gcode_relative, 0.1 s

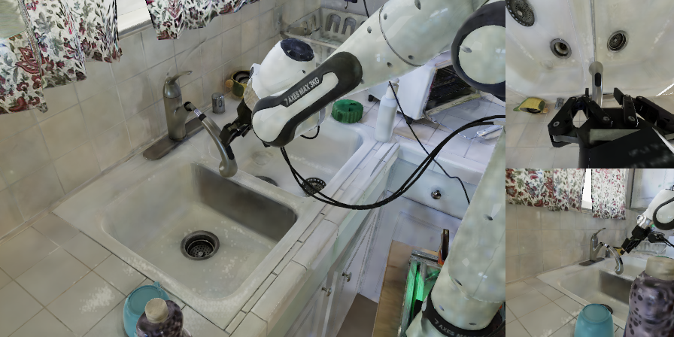R 582 -220 125, 50 -18 -85, 33 94 0, 62. Camera 194 579 733, 30 -72 -62, -92 -39 0

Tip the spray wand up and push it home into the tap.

G91 G1 X0.1 Y-0.4 Z0.0 A0.0 B0.0 C0.0 S62.0
